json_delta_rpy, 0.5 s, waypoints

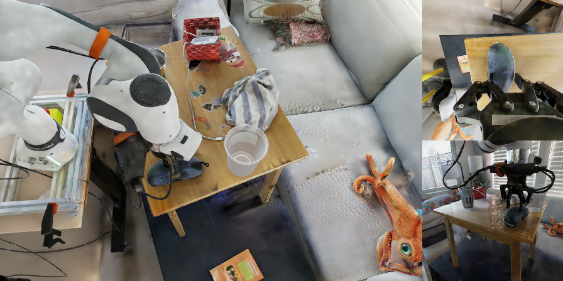R 450 -205 74, -2 1 -100, -23 97 2, 55. Camera 539 -530 838, 3 45 -89, 100 -8 0

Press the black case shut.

{"arm": {"position": {"x": 1.6, "y": -1.2, "z": -8.5}, "rotation": {"roll": -0.7, "pitch": -1.1, "yaw": 0.2}, "grip": 0.62}}
